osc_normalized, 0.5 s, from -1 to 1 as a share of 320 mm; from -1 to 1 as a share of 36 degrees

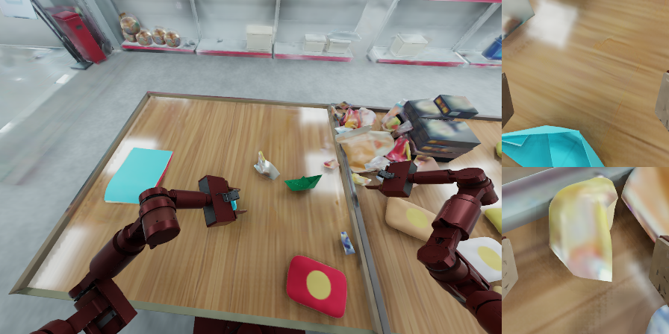R 615 -554 71, 39 35 -85, 83 -54 16, 66. L 485 32 180, 26 -61 -75, -95 -29 -9, 70. Base. Head 0 58. Camera 272 2 744, 53 -2 -85, -2 -100 1

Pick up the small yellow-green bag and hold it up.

[0.009, 0.003, -0.043, 0.003, 0.002, 0.001, -0.78, 0.000, 0.000, 0.000, 0.000, 0.000, 0.000, -0.85, 0.000, 0.000, 0.000, 0.000, 0.000]
